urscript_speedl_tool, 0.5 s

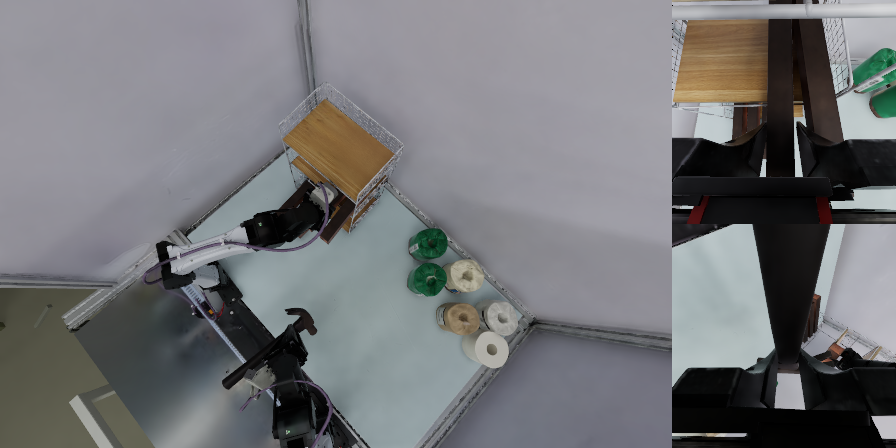R -125 883 -97, -36 74 56, -41 -67 62, 29. L -31 851 266, 57 53 63, 74 1 -67, 42. Camera 1124, 0 97 24, 100 0 0

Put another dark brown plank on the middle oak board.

speedl(in_tool([0.000, 0.000, 0.000, 0.00, 0.00, 0.00]), a=5) # right
rq_move(255) # right
speedl(in_tool([0.005, -0.001, -0.005, 0.00, 0.00, 0.00]), a=5) # left
rq_move(137) # left
